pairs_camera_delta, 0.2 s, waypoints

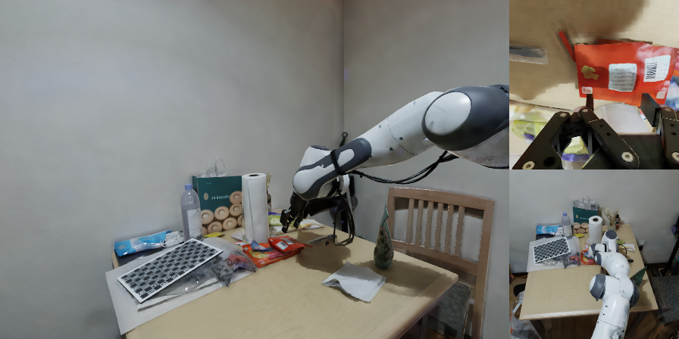R 138 226 957, -23 87 44, -78 11 -62, 60. Camera 474, -5 -99 -15

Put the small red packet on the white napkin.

position x=-11 y=+7 z=-8 rotation rx=-1.7 ry=-1.9 rz=-0.5 grip=-1
